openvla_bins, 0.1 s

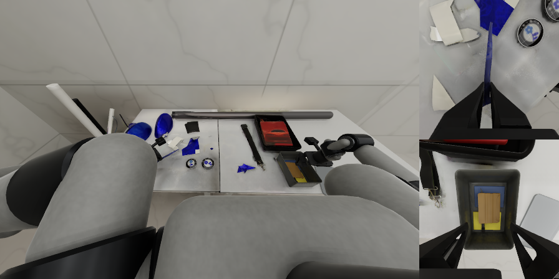R 503 127 618, 0 48 88, 100 0 0, 82. L -293 111 695, 31 42 85, 68 53 -51, 12. Base. Camera 648, 0 -69 -72

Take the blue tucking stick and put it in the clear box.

124 128 127 129 123 131 234 130 128 128 127 130 125 0 128 128 128
